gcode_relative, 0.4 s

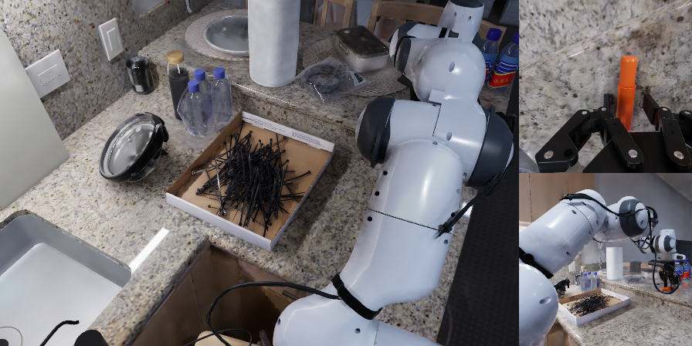R 778 -120 136, 10 -1 -100, 58 81 5, 47. Camera -244 78 871, 68 19 -71, 26 -96 0

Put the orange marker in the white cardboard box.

G91 G1 X-2.1 Y0.0 Z0.5 A0.0 B0.2 C0.0 S3.3
